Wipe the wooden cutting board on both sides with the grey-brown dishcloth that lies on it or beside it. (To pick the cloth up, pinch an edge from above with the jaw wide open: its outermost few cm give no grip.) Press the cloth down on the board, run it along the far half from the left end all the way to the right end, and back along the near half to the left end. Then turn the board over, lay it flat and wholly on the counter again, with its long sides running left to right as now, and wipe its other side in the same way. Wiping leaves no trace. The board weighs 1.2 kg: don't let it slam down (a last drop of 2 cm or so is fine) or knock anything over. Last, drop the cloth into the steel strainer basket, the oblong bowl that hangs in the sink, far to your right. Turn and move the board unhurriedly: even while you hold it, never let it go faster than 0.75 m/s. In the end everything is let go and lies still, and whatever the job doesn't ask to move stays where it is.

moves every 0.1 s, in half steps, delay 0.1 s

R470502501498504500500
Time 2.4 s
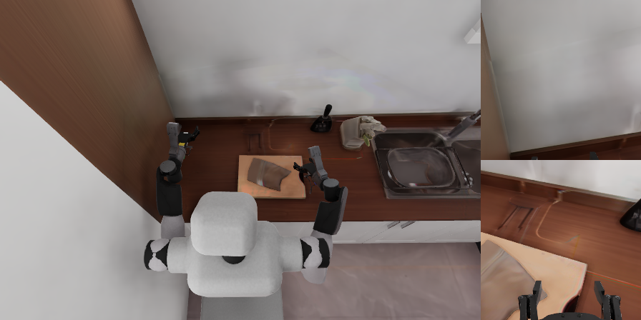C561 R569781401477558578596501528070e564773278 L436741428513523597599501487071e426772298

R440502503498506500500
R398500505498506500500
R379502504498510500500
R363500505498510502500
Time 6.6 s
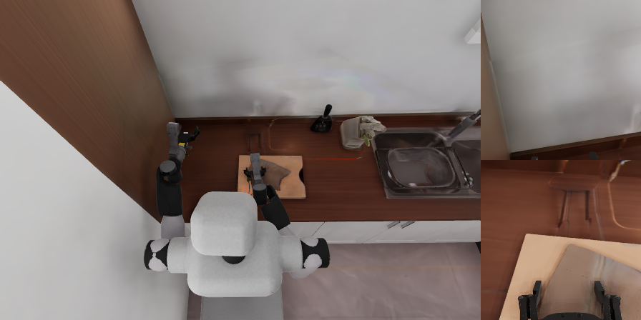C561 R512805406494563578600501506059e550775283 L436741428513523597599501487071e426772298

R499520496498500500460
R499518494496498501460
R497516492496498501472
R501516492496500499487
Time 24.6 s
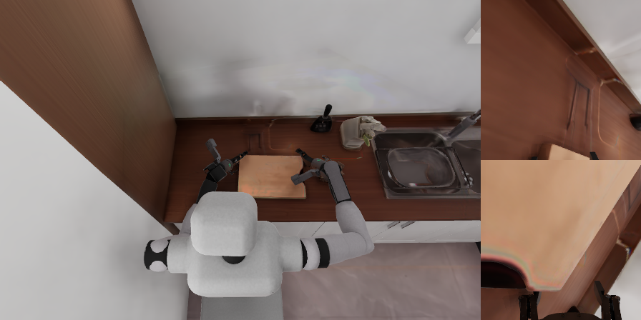C561 R574806423472567569449429548070e601747300 L497805425545562564567429522071e440770307

R457502498 L540490494
R459502496499494504500 L537490490499506496500e501496508
R461502494499492506500 L537490490499506494500
R461502494499492506500 L537490488499506494500
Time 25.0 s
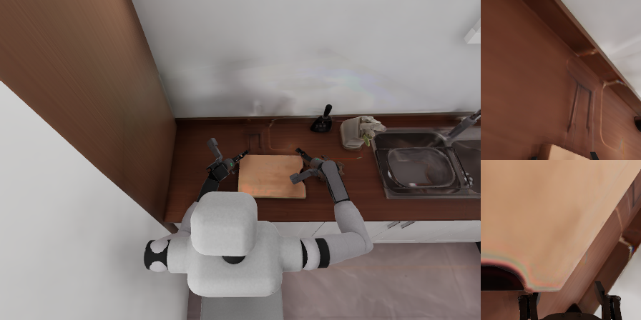C561 R574806424474568569448430549071e600747300 L497805425543563564568431523071e439769309

R461502494499492506500 L537490488501506492500
R461500494499494506500 L537490488501508492500
R461502494499494506500 L537490488501508492500
R459500494499492506500 L537490488501508494500
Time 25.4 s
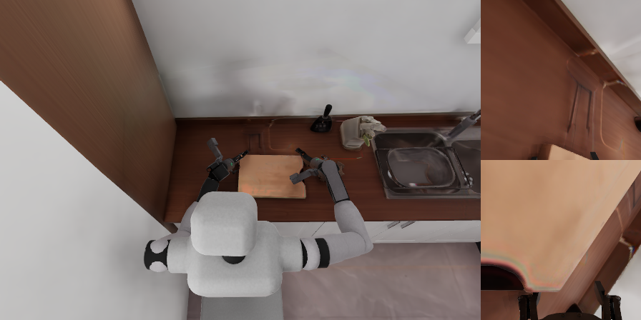C561 R574806424475568569448430549071e600747300 L497805425543563564568430523071e438769309

R459500494501492508500 L537490488501506494500
R461500494501492508500 L537490488499506494500
R461476494509494507500 L537468488509508493500
R461450494519494505500 L539446488519508493500
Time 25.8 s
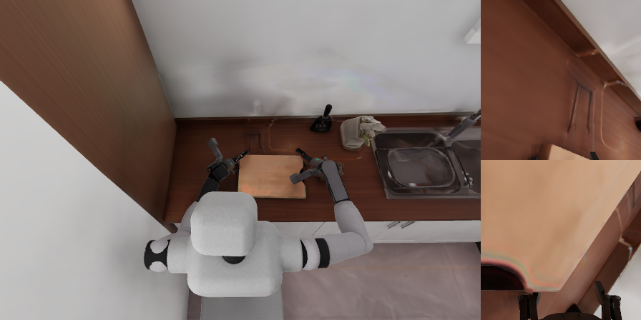C561 R573805424475567570448430548071e601747299 L497804425543563565568431522071e437769309

R460426506529492506500 L542422498531508491500
R460418514535492507500 L545414505535508491500e465500497
R461416526537492506500 L547414515537508490500e465494511
R460418532537492504500 L548416521537510492500
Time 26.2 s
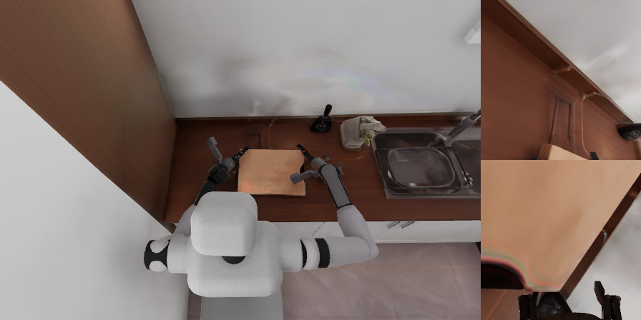C561 R574792427475551583446422532071e603746295 L497791429542547578568427507071e433770308

R460418543535492507500 L549416531537510492500
R459422547533490507500 L548420537535508493500
R458418559531490507500 L549418545529508492500
R462416567528492508500 L552414551525508490500e512476553
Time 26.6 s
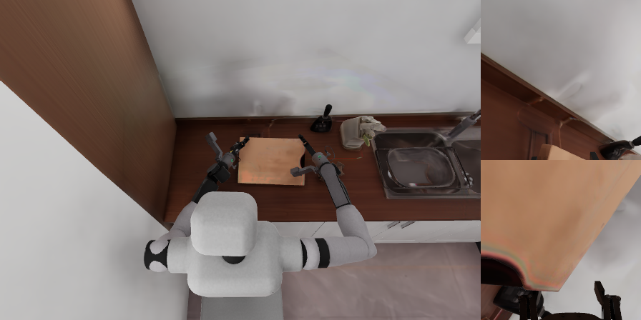C561 R574779437475532591445418514071e601747298 L498778439542528587567426491071e432767313

R462410571520494509500 L551406555519506489500e518468562
R462406571513492508500 L551402553512504488500
R459406547509490509500 L549400529508502485500
R457406521507492509500 L551400502505502483500
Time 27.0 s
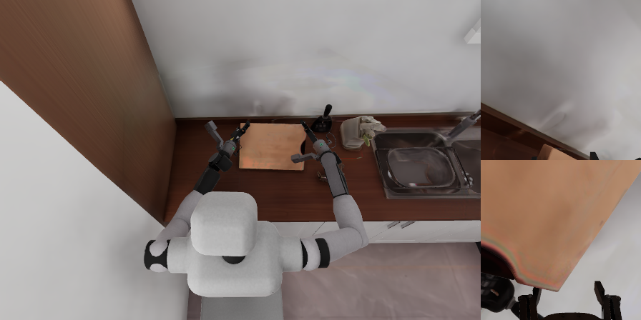C561 R576764449476524594447416508071e599747304 L499764451539519590564424488071e434763321

R452428477503490508500 L549424460505502483500e499502496
R449442445505488507500 L550438428506504485500e486514476
R452464435503488508500 L550462416502508490500
R453480428501488508500 L549476412500508490500
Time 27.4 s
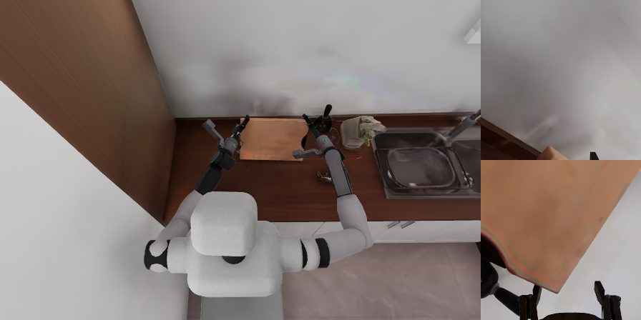C561 R576755443476523595448415507071e603744300 L498754445534515593559420491071e433764319

R452486422501488506500 L546482406500506490500
R452492422499488506500 L545488408498508490500e482518460
R451498420499488506500 L542494407495508491500e478514463
R451502416497488505500 L540498405493510491500
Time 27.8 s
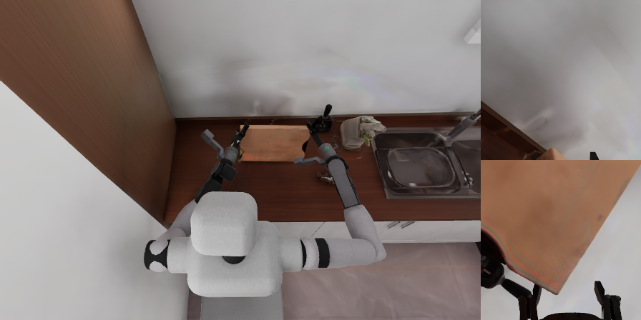C561 R576752429476522595450414507071e609739287 L497751429531515594555417495071e430768310

R453506420497488505500 L539500411493510491500
R453508418495488505500 L539504409491508493500
R454510414495488507500 L536506405489508494500
R455512420495488505500 L537506413489508494500
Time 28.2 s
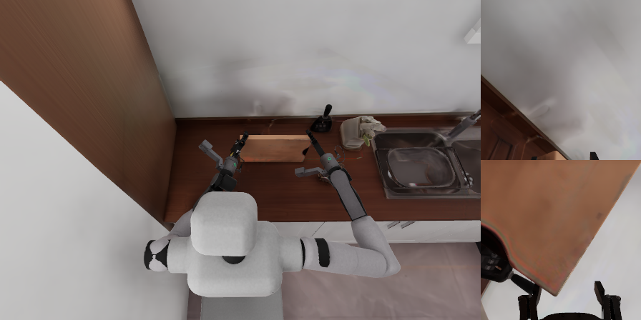C561 R575752417476523594450414508071e611734276 L497751417529519594553415501071e428771303

R457516418495490505500 L540510415489508494500
R458520413493490507500 L537514409487508492500
R457520420493488505500 L540514415489508492500
R456526422493488505500 L538520417487508494500
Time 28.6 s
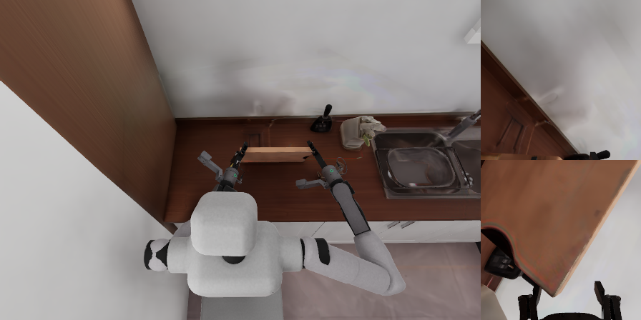C561 R575755404476525594451413511071e609733263 L497754404527525593551414509071e427772295

R458530421493488505500 L534526416483510495500e493504465
R457528428495488507500 L531524424483510493500e491502469
R459542442495490505500 L531538439483508493500
R458556452493490505500 L533552448479508493500
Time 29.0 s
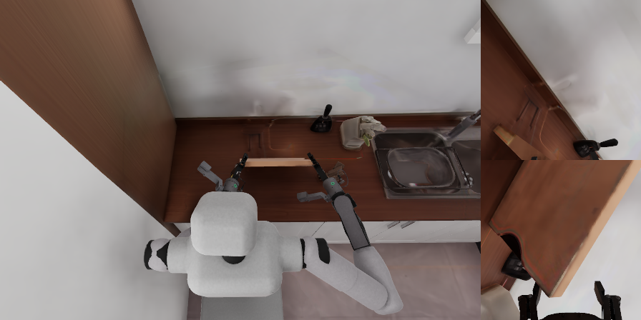C561 R575762392475528593451414513071e605733252 L496761393527535590549415519071e425773288

R459554460491488507500 L532554455481510495500
R460558474493488507500 L530556469483510495500
R459566482495490505500 L525564480485508494500
R460566488495490507500 L524564486485506494500
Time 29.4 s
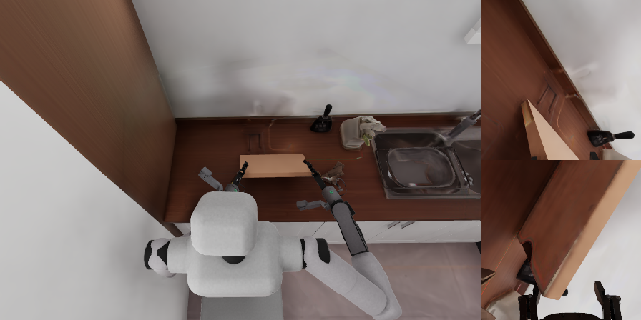C561 R575777387475533591451415517071e603734250 L496776388527547584549418530071e425773284

R461562494497490507500 L527562490489506496500
R464562499499490506500 L530564495493508493500
R464556499499490506500 L528558496493508493500
R464550499499490506500 L525550494495506495500
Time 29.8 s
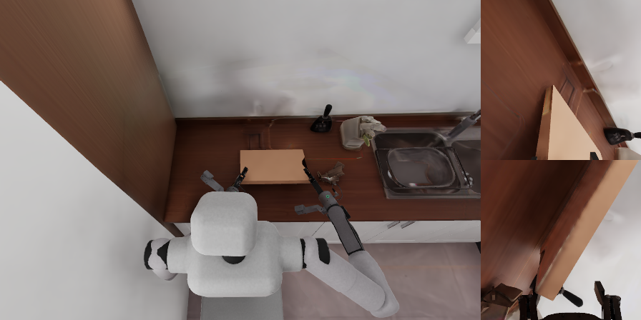C561 R575790388474534590451415518071e603737254 L496789389527552581549420535071e424773282

R464540501501492506500 L527542494499506494500
R465532499501492506500 L531534491501508494500
R465524499501492506500 L535526489499508494500
R465520499501492506500 L535520489499506494500e513502490
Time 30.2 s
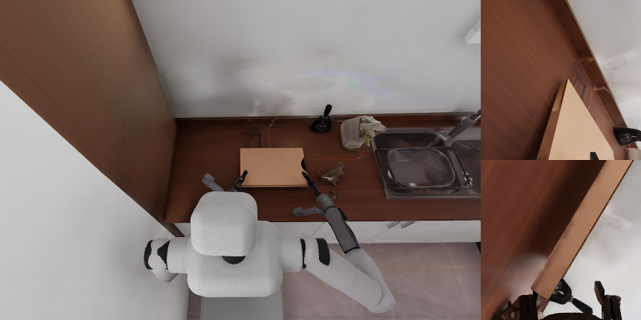C561 R575797388473535590451415518071e603740256 L496796390527552581550420535071e424773281

R465514497501494506500 L537514488499506494500e515502490
R463510498501494506500 L535508491501506492500
R463500498503492508500 L533500491501508492500
R465500495503492508500 L533498489501508492500
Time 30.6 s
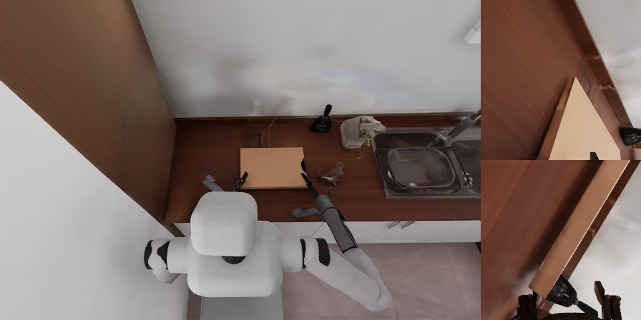C561 R575801389474535590451415519071e602742257 L497801390527552581549420535071e425773280

R463502496501492506500 L533498489501508494500
R463504496501492506500 L533502489501506494500
R463504496501492506500 L535502489501506494500
R465504495501492506500 L534502487501508494500
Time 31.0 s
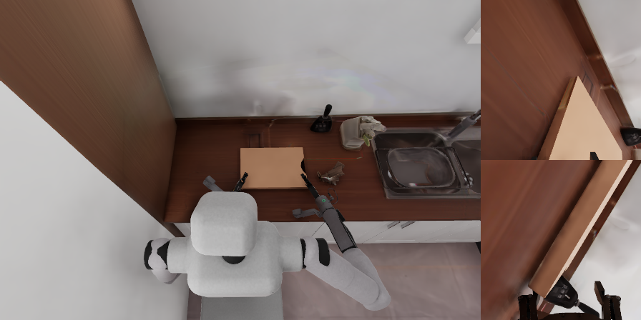C561 R575803389474535590450415519071e602743258 L496803390527552581549420535071e424773280

R465498497503492508500 L534496487501508494500
R465496495501492508500 L534494487499508494500
R465496493501492506500 L534494487499508494500
R465496493501492506500 L536494486499508494500
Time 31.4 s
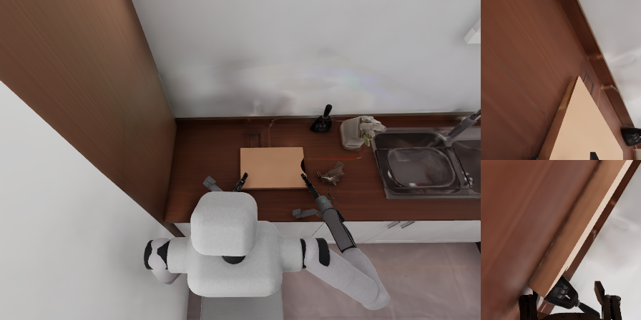C561 R575803389473534590451415518071e601743258 L496803390527552581549420534071e425773280

R465496493501492506500 L536494486499508494500
R465496493499492506500 L536494486499508494500
R465496493499492506500 L536494484499508494500
R465496493499492506500 L536494484499508494500
R465496493501492506500 L536494484499508494500
R465496493501492506500 L536494484499508494500
R465496493501494506500 L536494484499508494500
R465496493499494506500 L536494484499508494500
R463496494499492506500 L536494484499508494500
R463496494499492506500 L536494484499508494500
R465496493501492506500 L536494484499508494500
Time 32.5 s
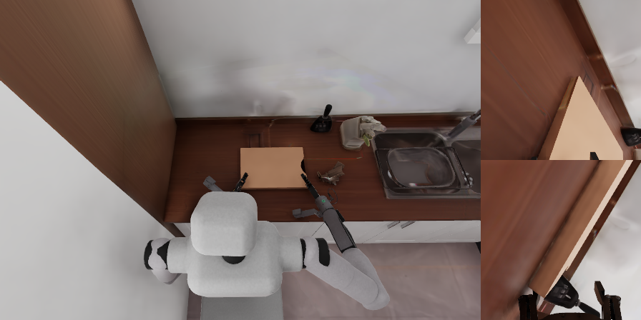C561 R575803389474534590451415518071e601743258 L497803391527552581549420534071e425773279

R489494496501492506500 L526492486499506492500
R514490498501492506500 L516492487497502490500
R518480499503506518500 L505490491497500490500
R519474503506522527500 L490490500497498492500
R514474500510536539500 L479490507497496492500
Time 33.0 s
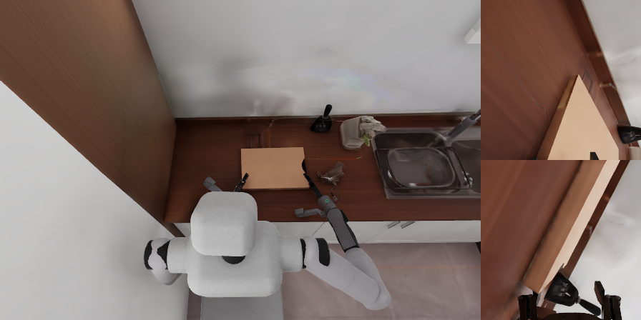C561 R578800389474529592462409518071e599744256 L497801389530552580545418536071e424773279

R512468500511542545500 L475492510495494495500
R508466499511544549500 L481484519495492495500
R510464498513546549500 L488476528495492493500
R512468498513546549500 L490466538497490490500
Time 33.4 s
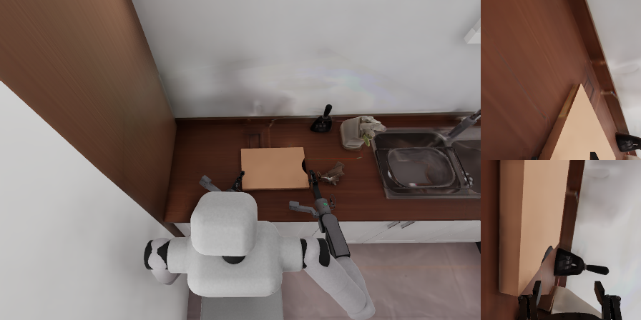C561 R581793389497516599499401516071e587752250 L493799393528554580540418541071e425773280

R512470500512544551500 L489464544495488491500
R517470504514544551500 L485466549495488491500
R519472503513546549500 L480468554494488489500
R521476505513546549500 L472478553494486489500
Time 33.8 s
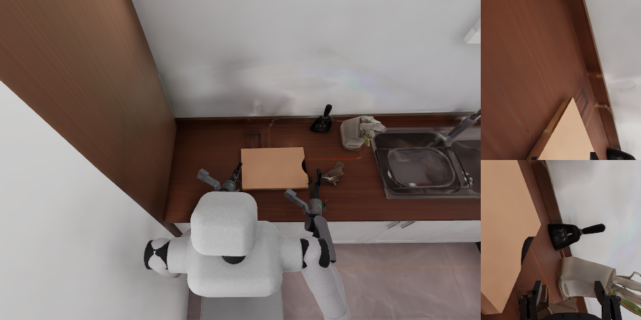C561 R586788389525511596536407501071e570761247 L491793402525556579530418548071e429774287

R519476505514544551500 L468482553495486491500
R525478506516544550500 L465490552493486491500e495494547
R529478508516546550500 L463492552492486489500e487492548
R532482509513546549500 L458494553495488493500
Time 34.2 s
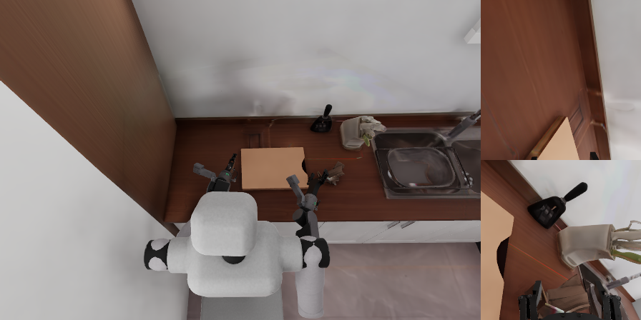C561 R592785389553518583564428475071e551769254 L484790413522558579518419555071e431773295

R530482510515544548500e449526564 L457496551495488493500
R532486509516546550500e458522571 L459498551493486491500
R528488512515544546500 L463496550492488489500
R528490514517544548500 L461494552492488489500e491486546
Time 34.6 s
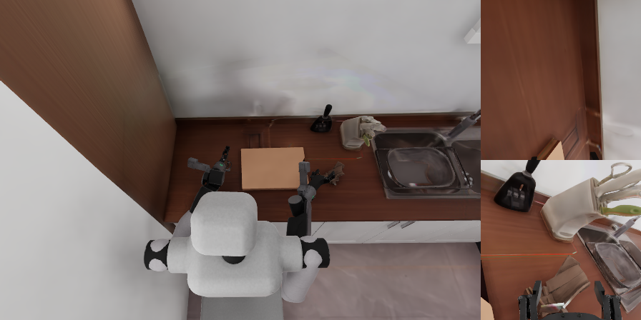C561 R599784390569532565571455446071e540773269 L476790423519561577508421560071e431771303

R530500512516544550500e456508596 L459494551493486491500e485482549
R530502510513546549500e490506597 L459494551495486493500
R532500513513544545500 L465496546495488493500
R531502516515542544500 L470496539495490493500
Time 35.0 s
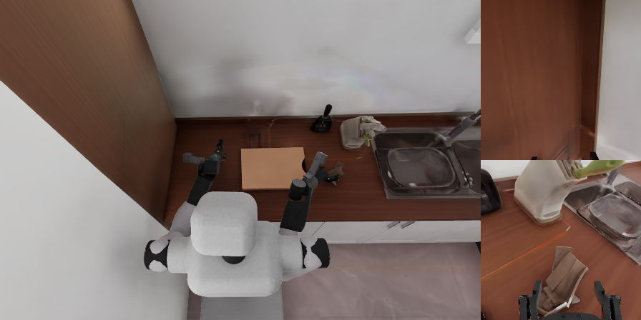C561 R605786390573550547562481424071e534774284 L470789431516563576499423564071e430768310

R530506512515542544500 L475496534495492493500
R524504511511532533500 L480498527497494494500e486486526
R516500510508522523500 L485498521497494496500e481486523
R507500507504510512500 L488498512
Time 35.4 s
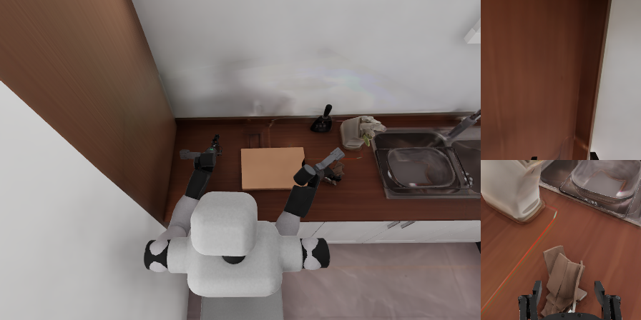C561 R609787391568565535545501411071e533772298 L466789436515564575493425565071e430766315

R503498506 L497500505
hold
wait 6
R503522504
R507544507500498498500
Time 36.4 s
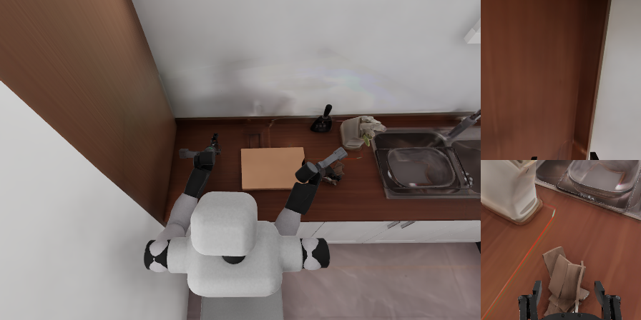C561 R610788393568565535544503410071e535772300 L465789437515564575493425566071e429765316

R509556505e541512476
R509554503495498497500e549512474
R506540501495498497500
R502532498
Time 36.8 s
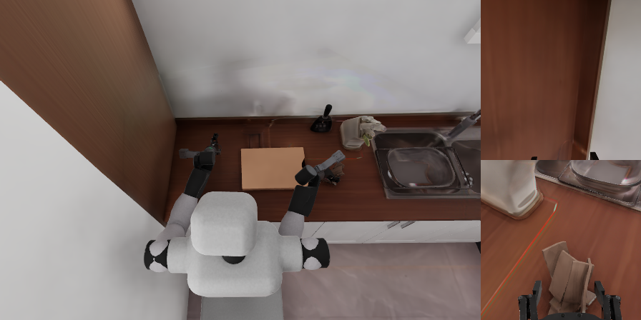C561 R611798394568565535545501410071e540773297 L465789437515564575493425566071e429765316

R498528500
R498530498e532504483
R498528498e536504482
R504526497
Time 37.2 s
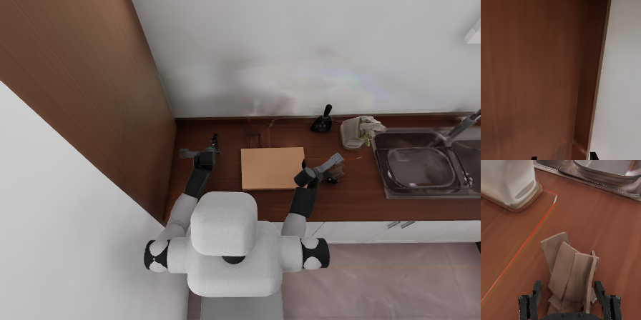C561 R611803394568565535545502411071e543774295 L465789437515564575493425566071e429765316

R500516498498498498460
R498508498500498498460
R500500500500500498460
R500502498498500500460
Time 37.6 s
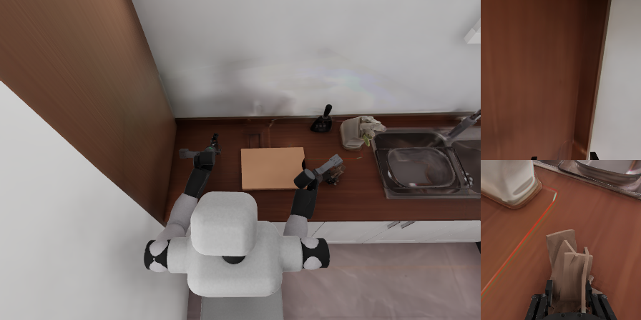C561 R611805394568564535545501411032e546774294 L465789437515564575493425566071e429765316

R500502498498500500469
R500500498500500500472
R500500500500500500473
R498500500500500500473
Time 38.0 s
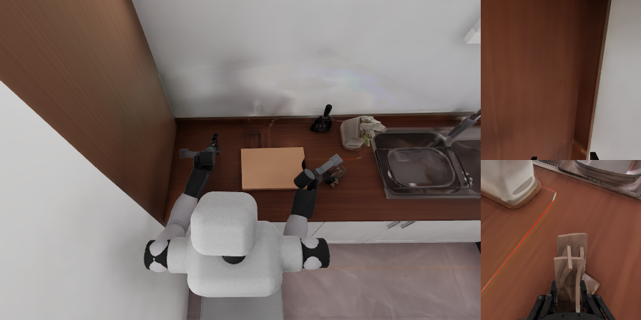C561 R611805394568564535545501411027e546774294 L465789437515564575493425566071e429765316

hold
hold
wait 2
R488464504500488498490
R477428508501478496490
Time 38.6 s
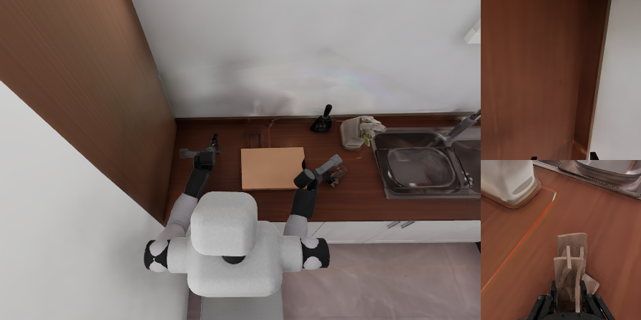C561 R610804394567565536548500412027e546774293 L465789437515564575493425566071e429765316

R445404523505462495490
R416402531505450495490
R386432538503444495490e544502467
R373466540502444498490e552498472
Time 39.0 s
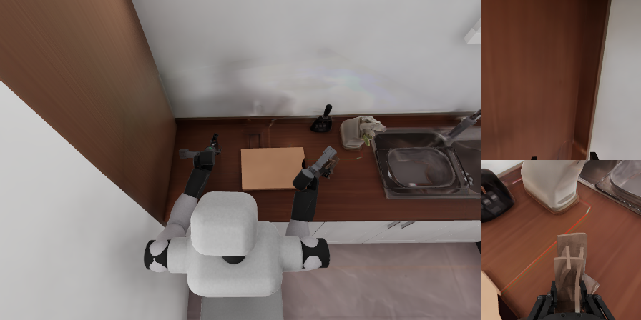C561 R594787400553562558573501431027e550775288 L465789437515564575493425566071e429765316

R363490541500444498490
R363496543500446498490
R361498543500446498490
R361498543500446498490
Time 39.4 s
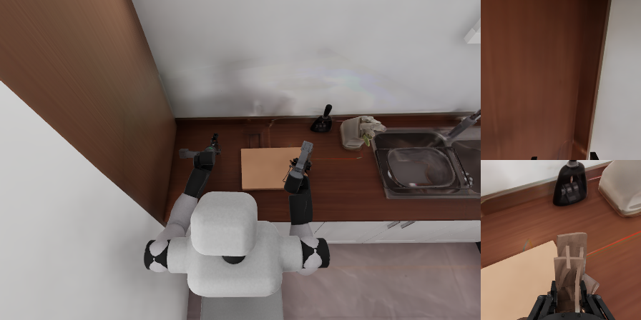C561 R565786409528562574594500465027e559774287 L465789437515564575493425566071e429765316

R361498543500446498490
R363498543500446498490e556480550
R363496545502446500490e554474563
R368494547502446498490
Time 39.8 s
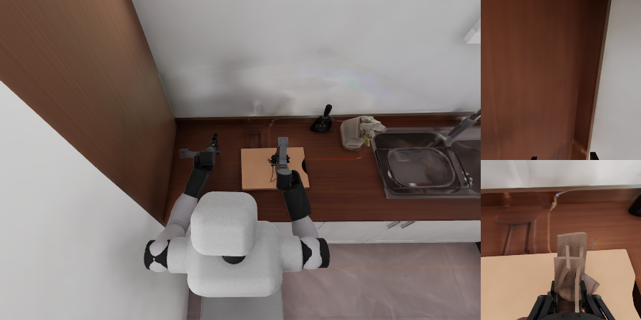C561 R532786418493562578600501508027e568769298 L465789437515564575493425566071e429765316

R368496547502446498490
R368498548502446498490
R385528544499464496490
R401556541497484494490
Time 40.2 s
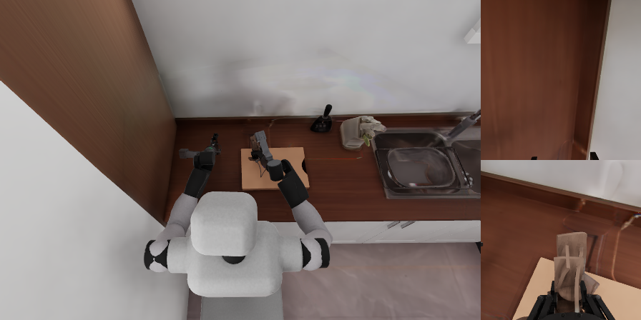C561 R510788426472562573593500536027e570765310 L465789437515564575493425566071e429765316

R421562524495492497490
R446550514
R479540507
R492538501
